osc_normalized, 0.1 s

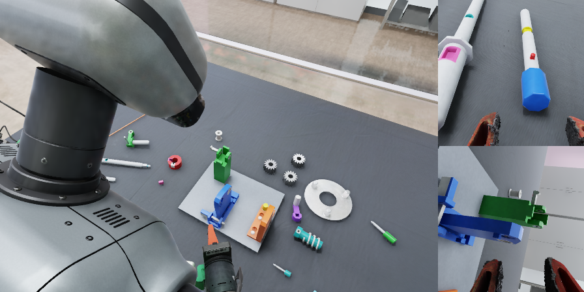R 188 -79 154, 72 62 -32, 24 21 95, 21. L 163 504 28, 33 -90 -29, -92 -37 8, 33. Camera 4 -197 696, 57 33 -76, 50 -87 0

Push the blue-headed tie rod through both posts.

[0.004, -0.002, 0.001, 0.000, 0.000, 0.000, 0.51, 0.000, 0.000, 0.000, 0.000, 0.000, 0.000, 0.18]
